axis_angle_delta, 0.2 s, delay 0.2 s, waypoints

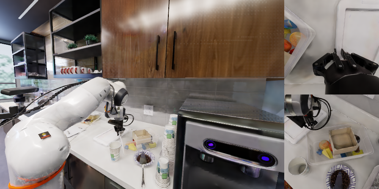R 627 292 32, -1 0 -100, -4 100 0, 21. Camera -71 -410 558, 84 53 -10, 53 -85 2

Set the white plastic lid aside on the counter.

position: 1.3 1.0 -1.0; rotation: -0.15 -0.97 -0.21 0.6; gripper: 0.0
